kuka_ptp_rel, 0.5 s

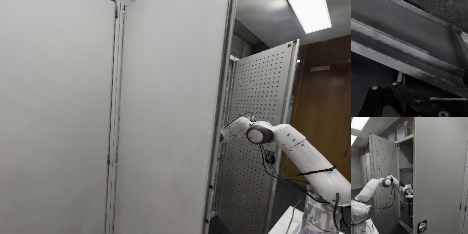R joints 18 44 -12 -88 9 148 -24, 771 87 306, 28 -4 -96, -42 89 -15, 86. Camera -48 903 835, 80 -59 -9, -58 -81 9

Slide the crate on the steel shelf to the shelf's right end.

PTP_REL {A1 -1.56, A2 -0.98, A3 0.56, A4 -0.72, A5 0.51, A6 -0.40, A7 -3.12}
GRIP(85.7)
